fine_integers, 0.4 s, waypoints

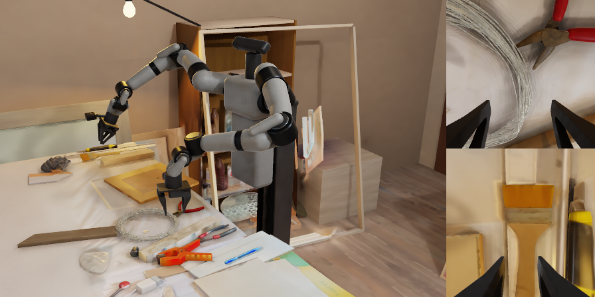R 395 -586 83, 40 -16 -90, -17 -98 9, 29. L 447 113 44, 0 1 -100, -94 35 0, 56. Base. Camera 1193 1410 805, -55 -76 -34, -81 59 0
39504,-58614,8295,29358,-2149,6424,2946,44650,11340,4409,-17868,25742,103,5610,0,0,0

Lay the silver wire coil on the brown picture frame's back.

39484,-58612,8268,29359,-2123,6402,2920,44725,11399,1197,-17864,25755,107,5573,2,0,0
